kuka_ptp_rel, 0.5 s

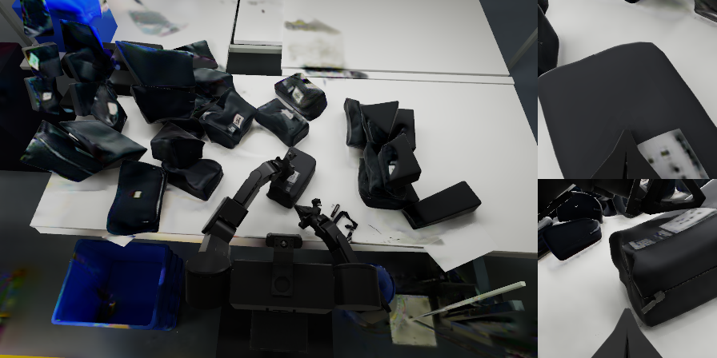R joints 0 21 23 -102 -43 14 24, 386 -59 79, 65 72 -24, 62 -69 -38, 0. L joints 40 -6 -36 67 27 -22 -47, 571 -36 94, 49 -59 -64, -79 -62 -3, 0. Camera -149 20 1331, 47 3 -88, 6 -100 -1

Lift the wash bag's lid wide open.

R: PTP_REL {A1 0.07, A2 0.65, A3 3.03, A4 -1.22, A5 19.94, A6 -0.04, A7 -9.23}
L: PTP_REL {A1 0.04, A2 -0.02, A3 0.02, A4 -0.06, A5 -0.01, A6 -0.02, A7 0.04}
